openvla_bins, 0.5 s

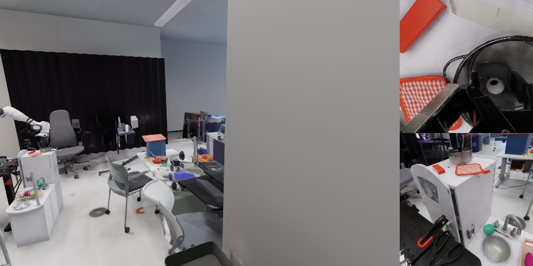R -1953 203 2584, -13 99 6, 61 3 79, 42. Camera 790, 0 -98 -22

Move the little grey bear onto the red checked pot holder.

128 128 128 128 128 128 122
